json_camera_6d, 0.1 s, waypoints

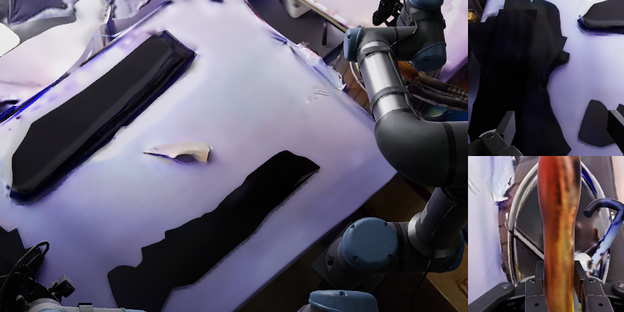R 422 -250 1810, -2 34 94, 72 -64 25, 29. L -372 279 1295, -35 4 94, 67 -68 28, 88. Camera 1720, 0 -38 -93
{"right": {"position": [0.422, -0.250, 1.810], "rotation": [-0.690, -0.684, 0.236, 0.724, -0.644, 0.249], "gripper": 0.029}, "left": {"position": [-0.372, 0.279, 1.295], "rotation": [-0.651, -0.730, -0.207, 0.674, -0.682, 0.283], "gripper": 0.088}}

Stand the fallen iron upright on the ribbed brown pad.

{"right": {"position": [0.417, -0.244, 1.818], "rotation": [-0.691, -0.680, 0.245, 0.723, -0.659, 0.209], "gripper": 0.000}, "left": {"position": [-0.372, 0.279, 1.295], "rotation": [-0.651, -0.730, -0.207, 0.674, -0.682, 0.283], "gripper": 0.088}}
